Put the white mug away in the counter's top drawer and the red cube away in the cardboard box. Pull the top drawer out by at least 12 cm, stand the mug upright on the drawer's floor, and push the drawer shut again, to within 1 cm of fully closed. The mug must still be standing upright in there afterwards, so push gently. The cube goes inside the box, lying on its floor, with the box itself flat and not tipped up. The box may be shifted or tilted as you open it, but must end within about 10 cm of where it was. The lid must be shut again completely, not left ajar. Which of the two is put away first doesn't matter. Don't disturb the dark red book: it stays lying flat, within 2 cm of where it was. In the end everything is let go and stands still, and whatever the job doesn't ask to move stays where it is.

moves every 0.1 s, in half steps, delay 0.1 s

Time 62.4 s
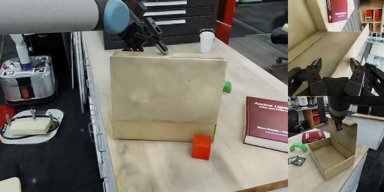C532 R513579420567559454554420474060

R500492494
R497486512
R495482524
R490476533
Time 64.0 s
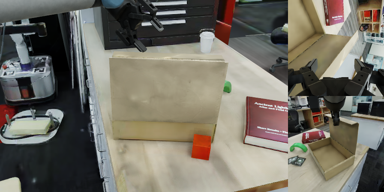C532 R509568427567559454553420474076

R498466508
R498476506
R500486504
R500492502
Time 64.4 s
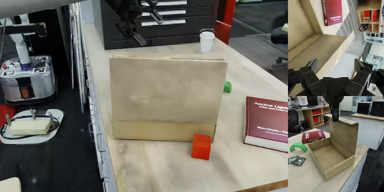C532 R508563429567559454553420474076

R500496502
hold
hold
hold
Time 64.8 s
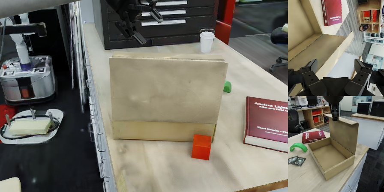C532 R508562429567559454553420474076

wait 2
R504498494500500502500
R513490477500498508500
R529478452501496518500
R544464424502492530500
